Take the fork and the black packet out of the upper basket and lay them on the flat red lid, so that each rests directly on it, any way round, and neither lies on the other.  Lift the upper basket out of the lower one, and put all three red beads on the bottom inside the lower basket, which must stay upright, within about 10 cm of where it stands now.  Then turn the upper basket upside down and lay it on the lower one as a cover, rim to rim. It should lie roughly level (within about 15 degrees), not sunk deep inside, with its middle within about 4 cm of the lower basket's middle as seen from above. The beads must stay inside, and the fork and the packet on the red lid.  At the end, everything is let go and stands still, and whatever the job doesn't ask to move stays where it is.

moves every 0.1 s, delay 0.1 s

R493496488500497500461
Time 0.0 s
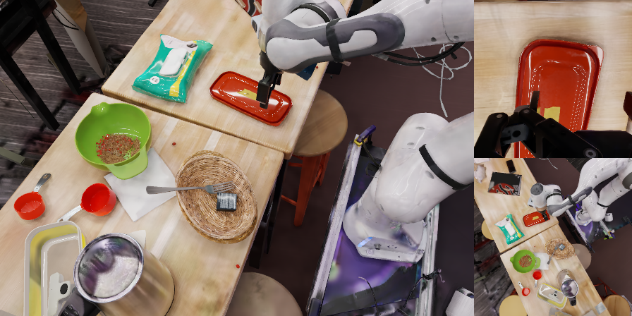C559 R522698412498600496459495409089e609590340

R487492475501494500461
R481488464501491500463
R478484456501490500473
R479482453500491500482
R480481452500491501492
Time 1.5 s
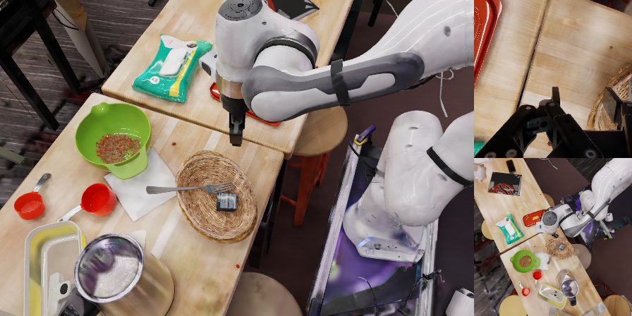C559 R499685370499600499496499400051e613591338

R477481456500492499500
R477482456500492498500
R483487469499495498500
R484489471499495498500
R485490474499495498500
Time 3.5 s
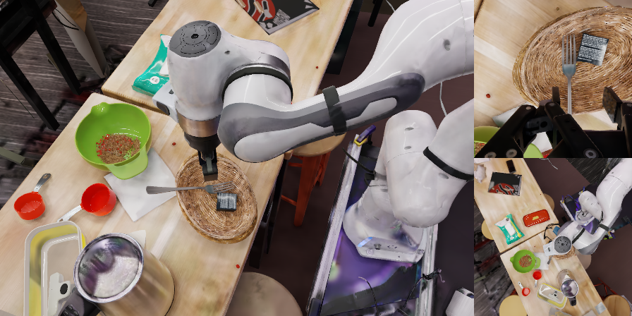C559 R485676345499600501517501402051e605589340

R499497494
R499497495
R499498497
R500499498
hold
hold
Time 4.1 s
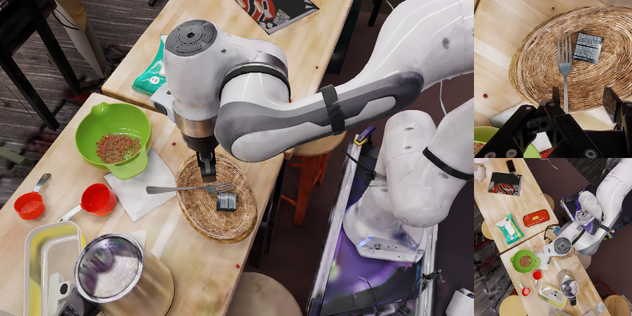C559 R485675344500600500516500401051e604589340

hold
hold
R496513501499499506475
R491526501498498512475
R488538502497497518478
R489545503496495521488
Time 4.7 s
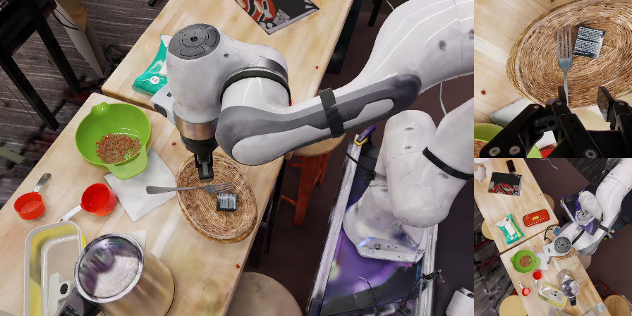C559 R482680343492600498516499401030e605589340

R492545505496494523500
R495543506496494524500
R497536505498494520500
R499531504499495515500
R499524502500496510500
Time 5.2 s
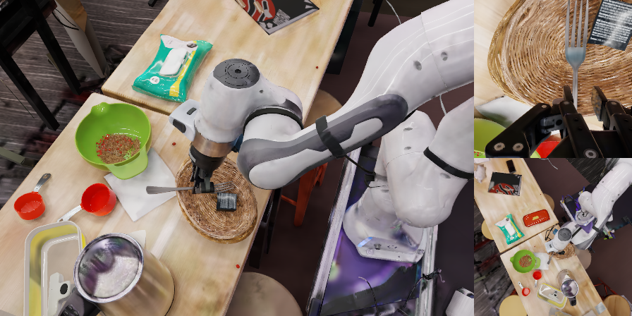C559 R477696344470595493519499402027e605589342

R496521502500496507500
R496515503501496505500
R497509504501497503500
R499505504501497503500
R499502504501497503500
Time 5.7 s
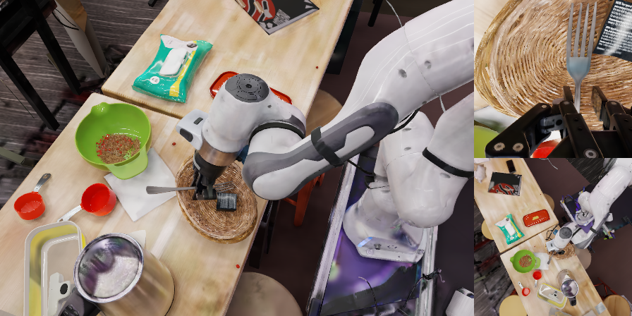C559 R476701343468594492519499402027e602589343

R499500504501497503474
R499500504501497503474
R500501503501497503476
R502502502501498502485
R502501501500499501493
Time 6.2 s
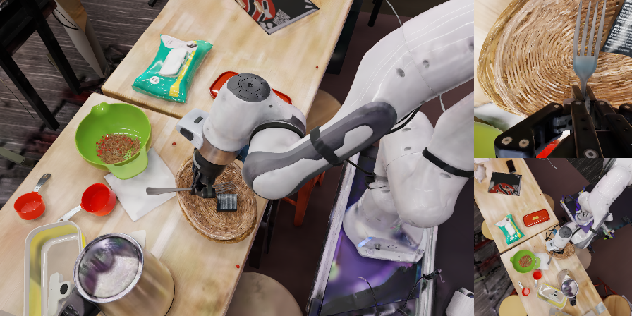C559 R475701344465593492522500402007e602589343

R503501500500499500494
R503501500500500500494
R503501500
R503500500
R503500500
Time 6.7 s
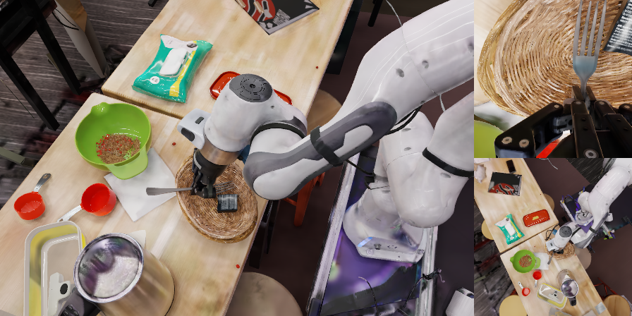C559 R475701344464593492522500403007e602589343

R503500500
R502491501
R501481502
R500470502
R499459503
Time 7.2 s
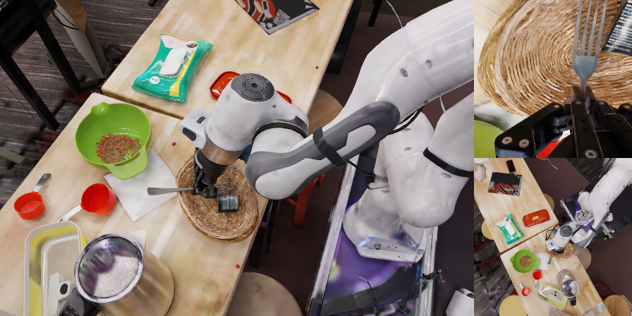C559 R476700344465593492523500403007e605589343

R498452505
R497450507
R497462507
R497475507
R498486506502502498494
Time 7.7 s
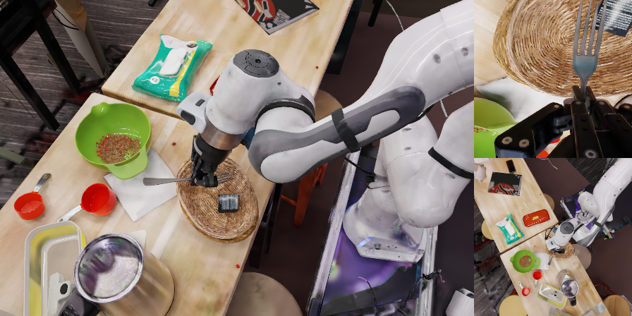C559 R476687344463593490524499403007e612591343

R497492506502502498494
R496494505501502498494
R496496502
R497498501
R498501499
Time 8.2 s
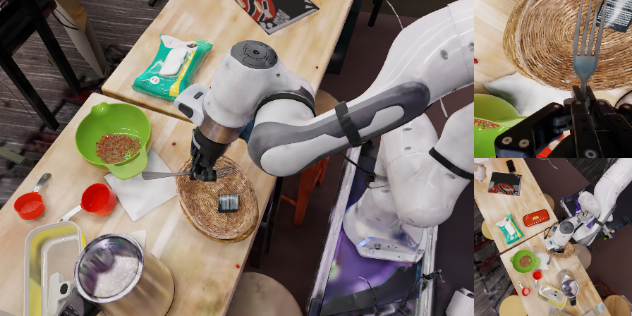C559 R476684346465593492522500403007e613591342

R498502499
R499503499
R499502500
hold
hold
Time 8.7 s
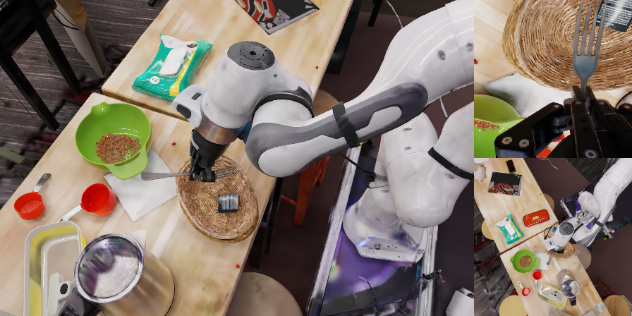C559 R476685345466594492522500403007e612591342

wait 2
R506499513500504499494
R512500526500508497494
R518500537500511495494
R522499542499512494494
R524497542498513495494
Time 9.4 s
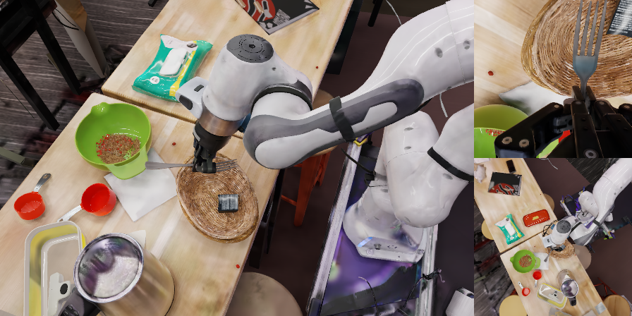C559 R479686355469595495513499401007e612591341

R525497542498513495494
R526498541498512495494
R526498541498512494494
R525499540498512494494
R524500540498512495494
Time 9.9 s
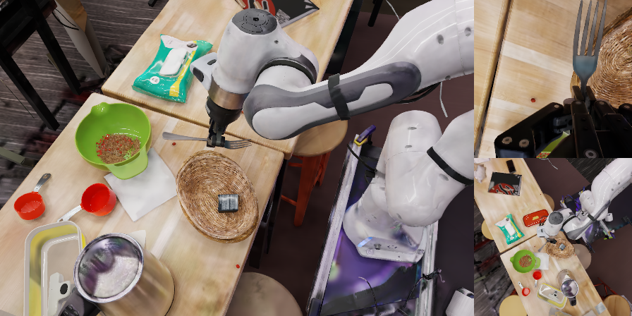C559 R487686371476597498497498400007e613591339

R523501540498512495494
R523502540498512495494
R523503540498512494494
R521505540498511494494
R520506541498511494494
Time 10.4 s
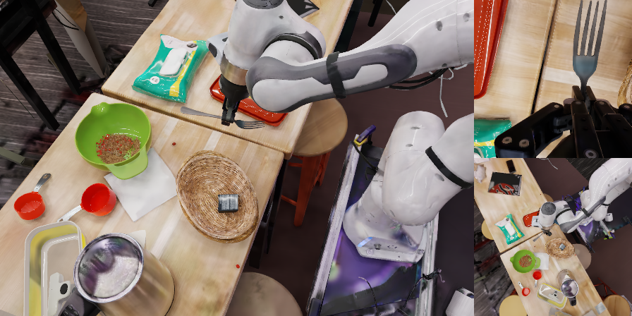C559 R495687387482598501481497402007e612591338

R519508541498511494494
R519509542498511494494
R519509541498511494494
R519509541498510494494
R519509541498510494494
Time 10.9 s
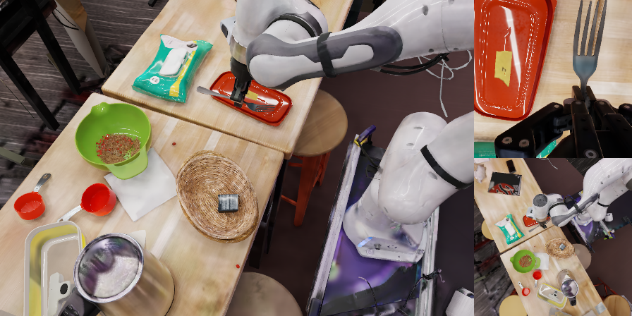C559 R503690403488599502467498406007e607590339

R519510541498510494494
R519510542498511494494
R518511541498510494494
R518512540498510494494
R516515536498509495494
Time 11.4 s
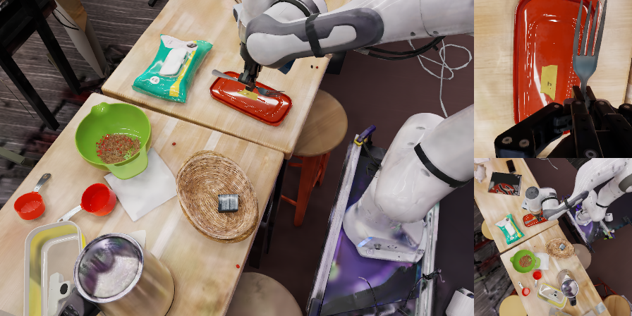C559 R510693419495600502455499411007e600588343

R515518533498508495494
R511524525498506496494
R507527519499505497494
R503525513500503498494
R500523508
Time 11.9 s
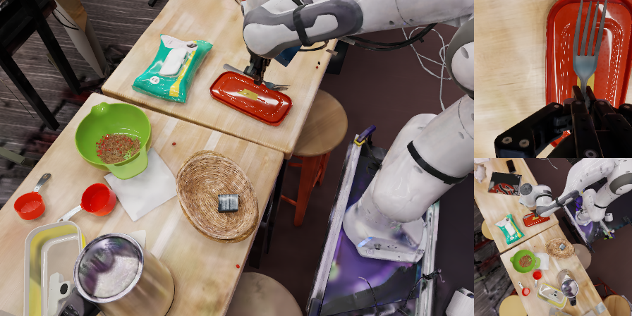C559 R515701428500600500448500415007e593588348

R499520505
R499517503
R499515502
R500514501
R500514500
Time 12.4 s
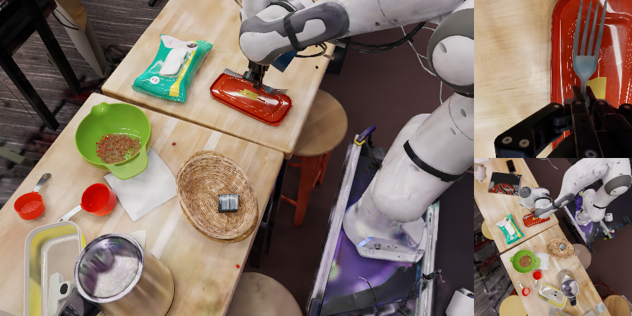C559 R515706429502600500448501415007e589588351

R500514499
R500513498
R500510498
R500507498
R500505498
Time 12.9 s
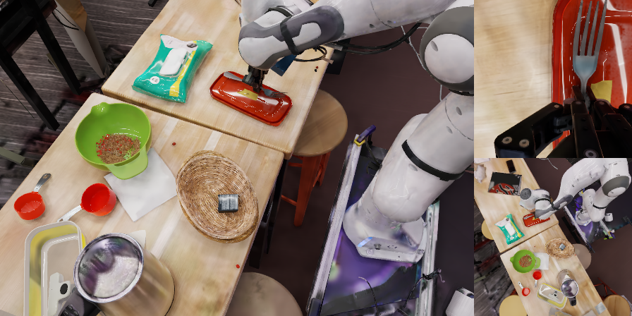C559 R515709430502600500448501415007e587589352

R500504498
R500503497
R499502496
R499501496
R499501496
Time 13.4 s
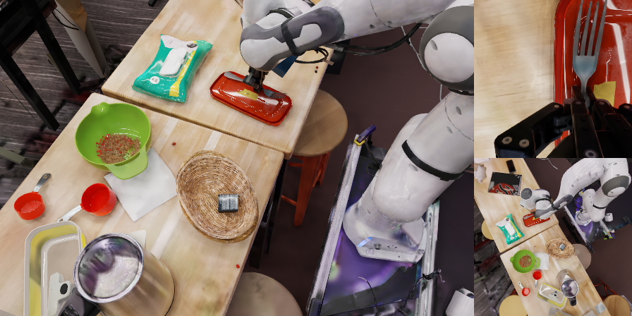C559 R515710430501600501447501415007e587589352

R499501496
R499501496
R500501496
R501501497
R501501498
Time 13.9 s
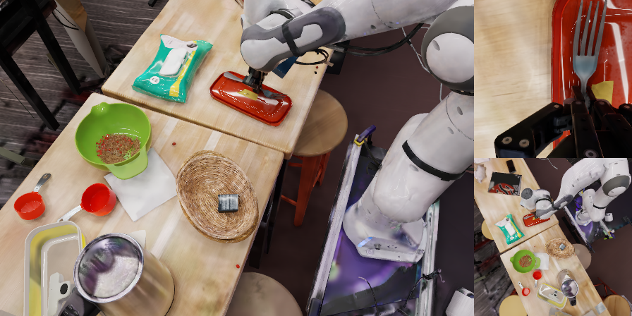C559 R515710430500600501447501415007e588589352

R501501498
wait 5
R501501499499500500518
R501500499499500500518
R501500500499500500517
R501500500499500499508
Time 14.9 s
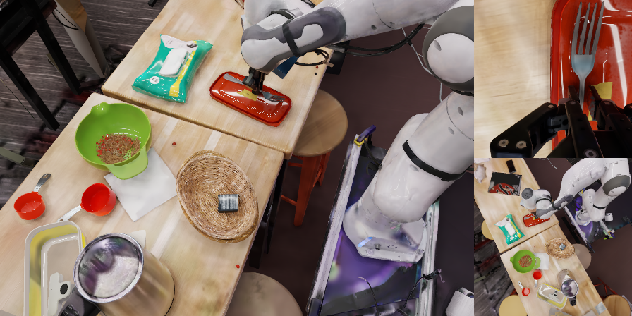C559 R515710429499600500447500415025e588589352

R501487500
R501473500
R500462498
R496453497501499500500
R494452493502498500540
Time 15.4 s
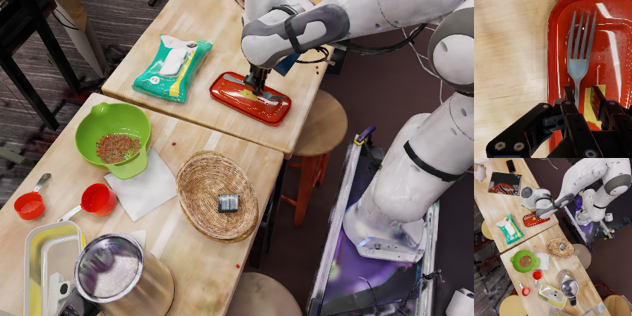C559 R515705427500600498448498415024e591588350

R494455488502497500540
R494462482503497500540
R494467478503496499533
R493473472503496499524
R493479467503496499515
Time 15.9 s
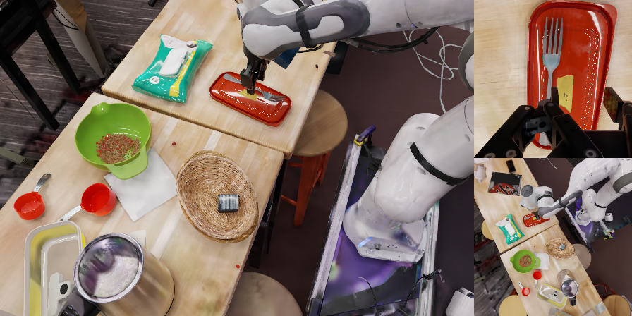C559 R512695418499600497454497411062e598588345

R493482463504496499507
R494484461504496499500
R494484461504496499500
R494484461504496500500
R493484461503496500500
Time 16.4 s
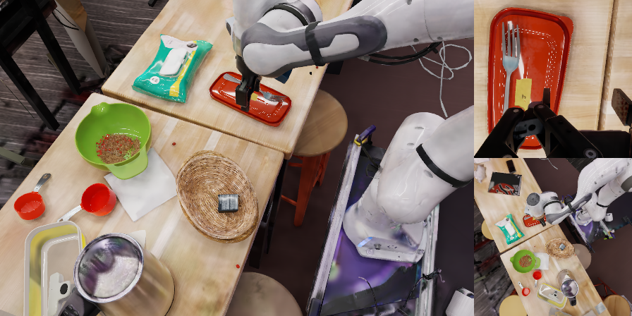C559 R508692402500600497464498407069e604589341

R493484461503496500500
R492484460503496500500
R491484459503496500500
R491484459502496501500
R490484459502497501500
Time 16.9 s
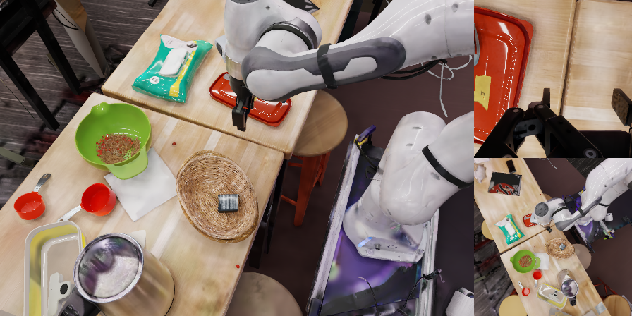C559 R505690385501600498474498403069e609590338

R491485460502497501500
R490485460503497501500
R490486459503497501500
R490487459502497501500
R490487459502497500500
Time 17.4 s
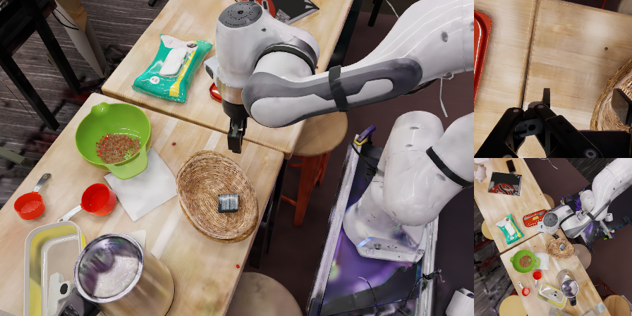C559 R501689368500600498483498401069e613591337

R490488459502497500500
R489489459502497500500
R488490459502497501500
R488491462502497501500
R488491467502498501500
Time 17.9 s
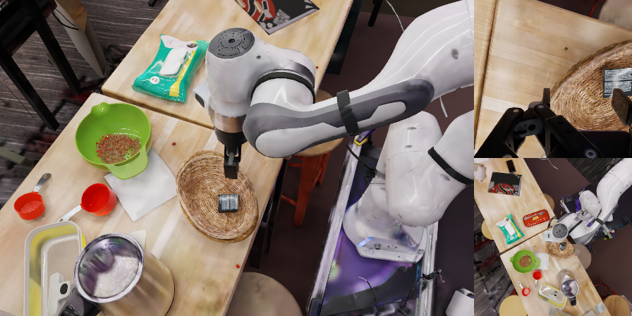C559 R499688352501600498493498400069e614591337

R488491473
R489491483
R488491486502502501500
R487492488502501501500
R486492488
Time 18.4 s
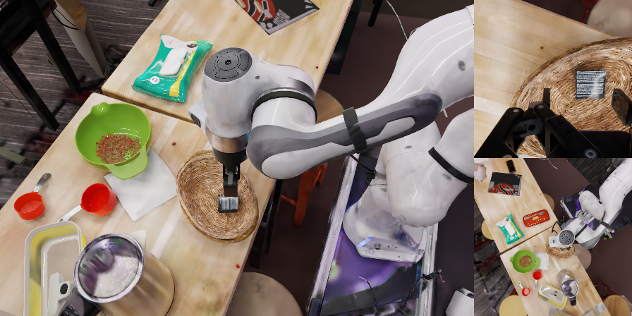C559 R498689344501600498497498400069e614591337

R486492488502502501500
R485492489502502501500
R485492490502502502500
R485492490502502502500
R485492491502502502500
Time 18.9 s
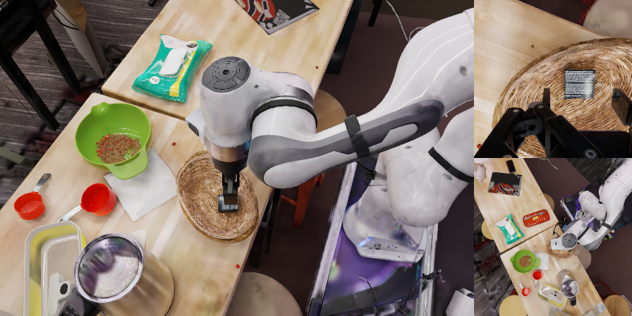C559 R498689340501600499499499400069e613591337

R485492493502503502500
R485492496501503502500
R485492498501504502500
R485492499501504502500
R486492499501504502500
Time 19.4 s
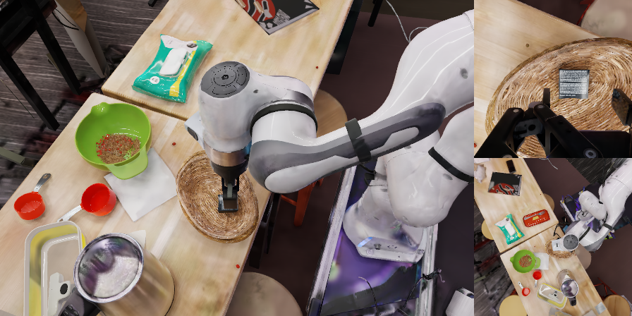C559 R498689338502600499500499400069e613591337

R486492499502504502500
R488493499502503501500
R492495500
R495498502
R499500504
